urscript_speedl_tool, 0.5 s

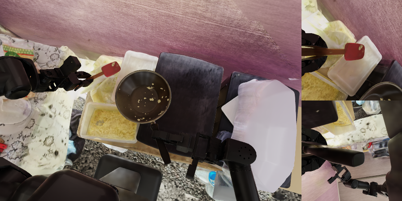R 17 774 48, -95 17 26, -11 -97 23, 22. L -296 826 315, 41 84 35, 53 9 -84, 18. Camera 1134, 0 97 25, 100 0 0

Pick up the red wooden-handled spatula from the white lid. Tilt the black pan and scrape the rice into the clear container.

speedl(in_tool([-0.095, -0.019, -0.040, -0.26, -0.84, 0.07]), a=5) # right
rq_move(255) # right
speedl(in_tool([0.101, 0.089, 0.166, 0.35, 0.20, -0.59]), a=5) # left
rq_move(255) # left
